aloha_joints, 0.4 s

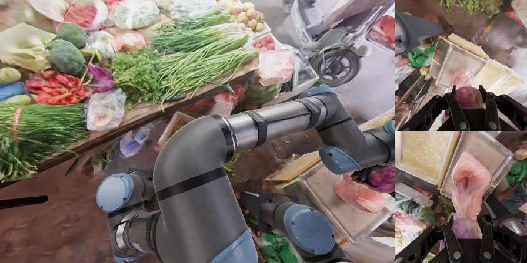R joints -141 -82 -125 -75 109 58, 178 -599 143, 13 35 -93, -94 35 1, 59. L joints -150 -131 -68 -54 71 -133, 209 -511 144, -15 -39 -91, 94 -35 0, 58. Camera 89 5 766, 27 11 -96, 16 -98 -6
[-2.625, -2.287, -1.194, -0.948, 1.242, -2.327, 0.66, -2.454, -1.433, -2.175, -1.303, 1.897, 1.008, 0.67]

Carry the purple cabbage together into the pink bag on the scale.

[-2.646, -2.315, -1.169, -0.935, 1.246, -2.347, 0.66, -2.495, -1.466, -2.172, -1.290, 1.896, 0.966, 0.66]
